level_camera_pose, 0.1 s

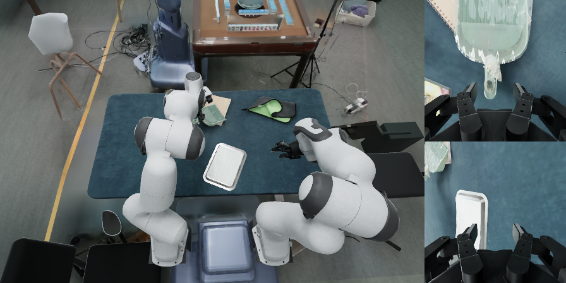R 333 1055 506, -55 82 17, 78 58 -25, 55. L -86 1107 768, 0 100 2, 55 1 -84, 55. Camera 1217, 0 88 48, 100 0 0
R583764377445582517578558475055 L478777442500600502555501416055

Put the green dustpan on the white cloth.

L477777443500600500553500415055
